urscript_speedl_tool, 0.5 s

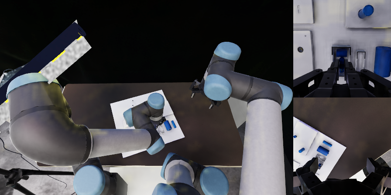R 251 625 414, -3 100 -1, 76 1 -66, 85. L 37 874 397, 0 100 1, 95 -1 31, 8. Camera 934, -1 82 57, 100 1 0

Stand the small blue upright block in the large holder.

speedl(in_tool([0.000, 0.000, 0.000, 0.00, 0.00, 0.00]), a=5) # right
rq_move(0) # right
speedl(in_tool([-0.001, -0.001, 0.017, 0.00, 0.00, 0.00]), a=5) # left
rq_move(255) # left
